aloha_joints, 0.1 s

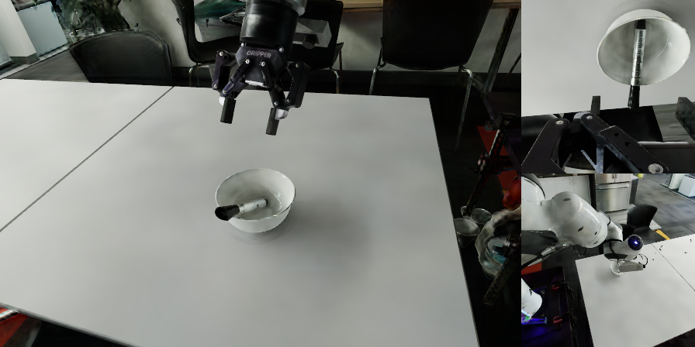R joints -46 39 48 -122 9 156 -92, 615 90 165, 16 50 -85, -97 26 -3, 75. Camera 462 493 405, 26 -75 -61, -96 -27 -8
[-0.807, 0.689, 0.838, -2.121, 0.165, 2.724, -1.610, 0.85]

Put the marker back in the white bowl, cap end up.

[-0.835, 0.652, 0.863, -2.165, 0.185, 2.707, -1.604, 0.85]
